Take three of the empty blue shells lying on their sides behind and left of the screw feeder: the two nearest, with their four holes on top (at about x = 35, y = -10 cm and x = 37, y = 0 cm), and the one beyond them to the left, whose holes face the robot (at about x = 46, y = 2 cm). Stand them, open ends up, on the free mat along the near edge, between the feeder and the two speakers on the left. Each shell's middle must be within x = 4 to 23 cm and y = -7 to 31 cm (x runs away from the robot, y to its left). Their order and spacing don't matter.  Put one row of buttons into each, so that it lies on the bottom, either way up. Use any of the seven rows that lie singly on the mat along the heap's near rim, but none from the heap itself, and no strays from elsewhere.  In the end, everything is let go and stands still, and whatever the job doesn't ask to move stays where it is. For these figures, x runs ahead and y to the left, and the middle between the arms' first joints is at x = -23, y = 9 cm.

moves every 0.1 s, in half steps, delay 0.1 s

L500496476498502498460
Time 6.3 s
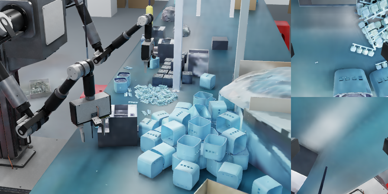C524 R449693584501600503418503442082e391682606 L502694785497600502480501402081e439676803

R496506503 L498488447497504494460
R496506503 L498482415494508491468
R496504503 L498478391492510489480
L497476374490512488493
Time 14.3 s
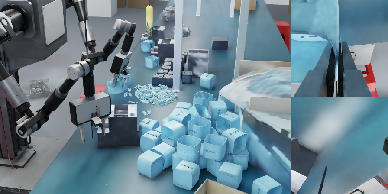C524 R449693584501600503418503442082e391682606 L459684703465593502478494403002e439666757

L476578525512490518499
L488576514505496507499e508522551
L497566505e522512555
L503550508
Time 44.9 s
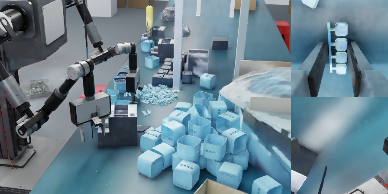C524 R449693584501600503418503442082e391682606 L484717722500600501483501401017e447672796

L500502498500500500493
L498500498500500500494
L498500498500500500495
L500502500500500500495
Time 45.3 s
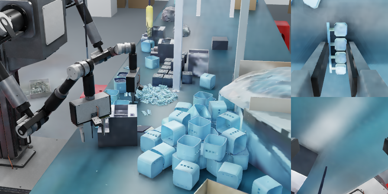C524 R449693584501600503418503442082e391682606 L484717722501600500483501401015e447672796

L500480500500500500506
L498458498
L500428498
L499406496
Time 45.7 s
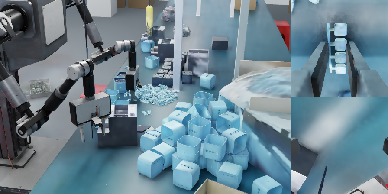C524 R449693584501600503418503442082e391682606 L483712722500600501483501401015e447672794

L476408492498476500500e490502445
L451420491498456500500e465516431
L430458483498446500500
L426488483498442500500
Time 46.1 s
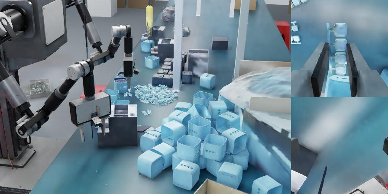C524 R449693584501600503418503442082e391682606 L477694721500600501506501400015e445672784

L424500488498446502500
L429502489498448500500
L441502489498458500500
L450502491498466502500e462514483
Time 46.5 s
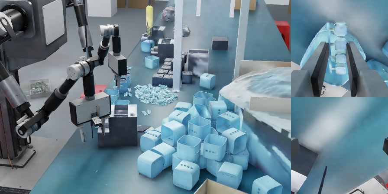C524 R449693584501600503418503442082e391682606 L462694718500600500545500411015e432678776

L464500494500474502500e478508492
L477500496500482500500
L487500498500492500500
L496502499
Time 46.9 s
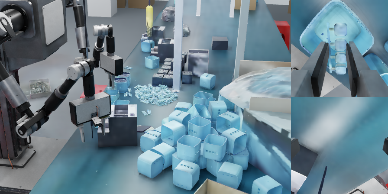C524 R449693584501600503418503442082e391682606 L456694717500600500560500420015e426680773

hold
hold
L500518500
L498536498
L498558500
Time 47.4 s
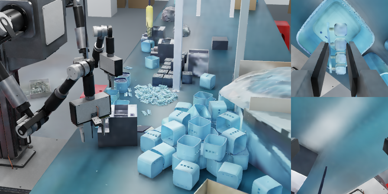C524 R449693584501600503418503442082e391682606 L456696717500600500560500420015e425681775

L498570500
L497566505
L499556504
L498542502
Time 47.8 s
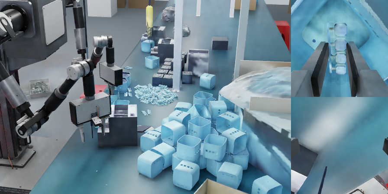C524 R449693584501600503418503442082e391682606 L456709716500600500560500420015e422684781

L498532502
L500522502
L500514502
L500506500
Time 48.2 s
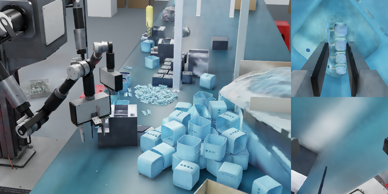C524 R449693584501600503418503442082e391682606 L455715717499600500560500420015e420685784

hold
hold
hold
L500500500500500500518
L500500500500500500518
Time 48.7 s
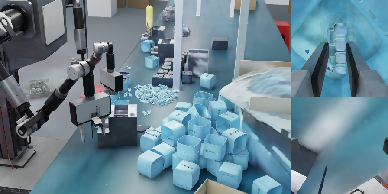C524 R449693584501600503418503442082e391682606 L455715717499600500560500420021e420685784

L500500500500500500506
hold
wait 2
L500476500
L500452500
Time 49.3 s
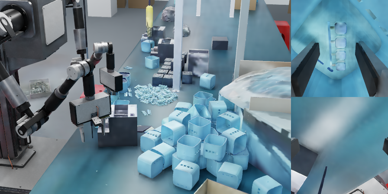C524 R449693584501600503418503442082e391682606 L455715717499600501560501420033e420684783

L500418498
L502394498
L542414474498512498500
L581442452498526498500
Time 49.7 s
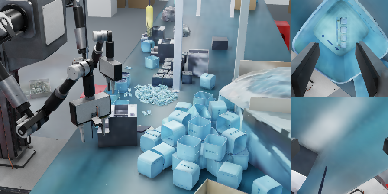C524 R449693584501600503418503442082e391682606 L456698716499600501558501419033e426680776

L604470446500532498500
L613488440500534500500
L617496442502534500500
L617494440500534498500e604412493
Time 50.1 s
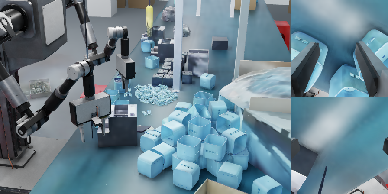C524 R449693584501600503418503442082e391682606 L477694705499600500536501407033e444668769

L609496443500532498500e597408494
L609500453502530498500
L579522463502522500500
L551540476502512500500
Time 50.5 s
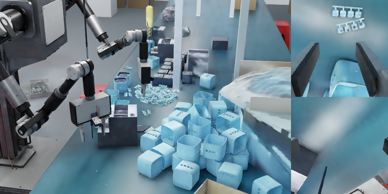C524 R449693584501600503418503442082e391682606 L499695693499600499514500401033e460652767

L523544490502506500500e518484507
L508536497e513494514
L505518503
L500506502
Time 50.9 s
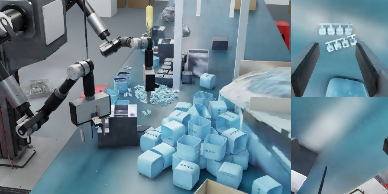C524 R449693584501600503418503442082e391682606 L504702690499600500509500400033e463648766

hold
hold
L502518502500500500535
L507536503500502500535
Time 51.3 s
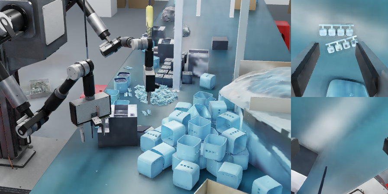C524 R449693584501600503418503442082e391682606 L504703690499600500509500400044e463649766

L507550505500502500511
L507556505
L503548504
L501536504
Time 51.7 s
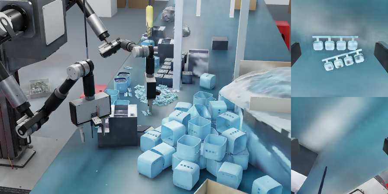C524 R449693584501600503418503442082e391682606 L505713690500600500508500400068e462651767

L500522502
L498514500
L500506500
hold
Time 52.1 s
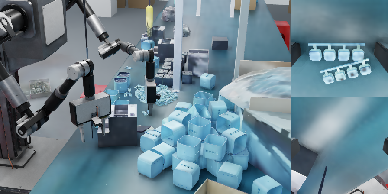C524 R449693584501600503418503442082e391682606 L505717691500600500508500400068e461652767

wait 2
L500500500500500500495
L500500500500500500495
L500500500500500500492
L500500500500500500492
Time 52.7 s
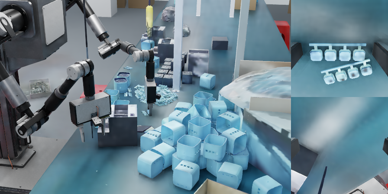C524 R449693584501600503418503442082e391682606 L505717691500600500509500400063e461652767

L500500500500500500492
L500500500500500500492
L500500500500500500492
L500500500500500500492
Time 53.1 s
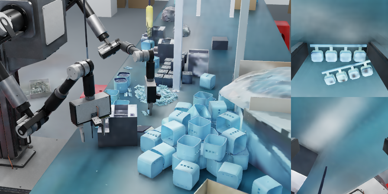C524 R449693584501600503418503442082e391682606 L506717691500600500509500400053e461652767

L498500500500500500492
L498500500500500500492
L500500500500500500495
L500500500500500500495
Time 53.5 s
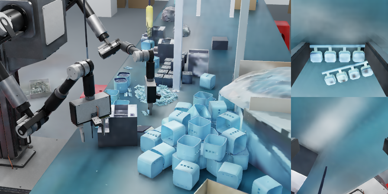C524 R449693584501600503418503442082e391682606 L506717691500600500508500400049e461652767

L500480500500500500506
L500458500
L500430500
L500410498500502500500
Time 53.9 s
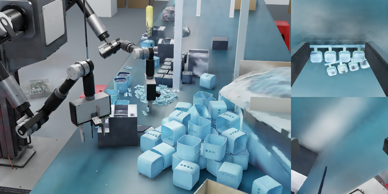C524 R449693584501600503418503442082e391682606 L505712692499600501508501400049e462651767

L476412492498524500500
L451420487498542498500
L436456485500552498500
L430488485500558500500
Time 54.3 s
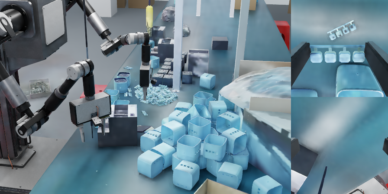C524 R449693584501600503418503442082e391682606 L498695689499600499487499401049e464647767

L428500485500560500500
L428500485500560500500
L432500486502554500500e479520488
L437500487500550498500e473524485
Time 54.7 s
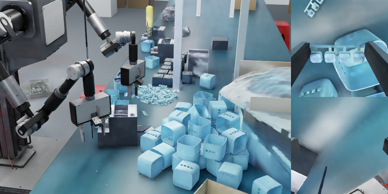C524 R449693584501600503418503442082e391682606 L484694686499600500445500416049e463649767

L444502486498542500500
L455500490500534500500
L470500493502524500500e481514485
L479500496500518500500e475520484
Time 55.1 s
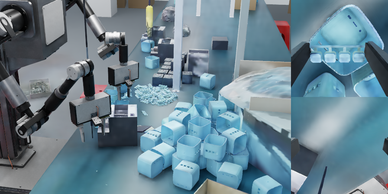C524 R449693584501600503418503442082e391682606 L473695684500600500423500436049e460652765

L485500495498508500500
L494500499
hold
hold
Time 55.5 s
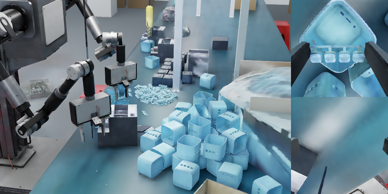C524 R449693584501600503418503442082e391682606 L471695683500600500420500440050e457655764

hold
L498524502
L495548505502498502500
L495564505
L498572502e460542503
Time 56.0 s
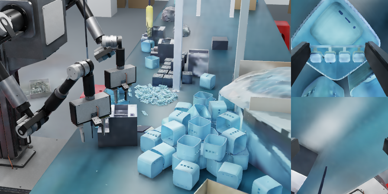C524 R449693584501600503418503442082e391682606 L470701683499600500420499440050e455657765

L498560502e455542498
L494544501
L498524500
L498514500
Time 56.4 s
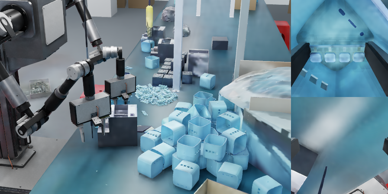C524 R449693584501600503418503442082e391682606 L470712684499600500420499440050e449663765

L500506500e483512495
Le483510495
hold
hold
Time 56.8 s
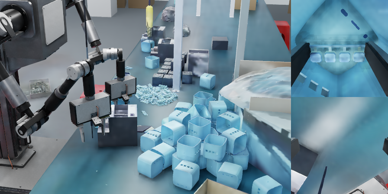C524 R449693584501600503418503442082e391682606 L470713684499600501420500440050e447664765

hold
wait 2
L500500502500500500514
L500500502500500500509
hold
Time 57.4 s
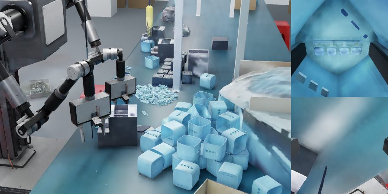C524 R449693584501600503418503442082e391682606 L470713684499600501420500440059e447664765

hold
hold
hold
hold
L500478498
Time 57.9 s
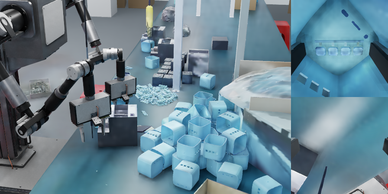C524 R449693584501600503418503442082e391682606 L470713684499600501420500440059e447664765

L500454500
L504420497
L508398499
L556424506498514498500
